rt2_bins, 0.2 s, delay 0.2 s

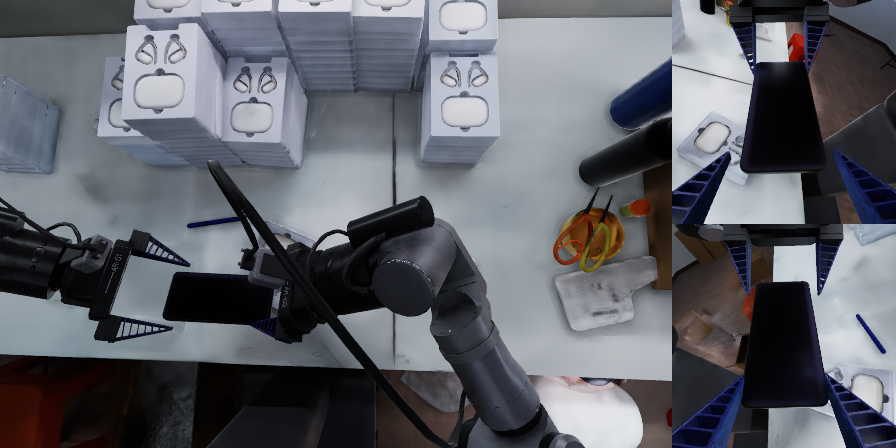R 283 -65 266, -19 84 -50, 92 -1 -38, 78. L 287 70 268, -22 -86 -46, -92 2 39, 103. Camera 328 -237 868, 12 9 -99, 2 -100 -9

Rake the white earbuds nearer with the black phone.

0 128 128 128 128 128 128 164 128 127 128 128 129 128 101
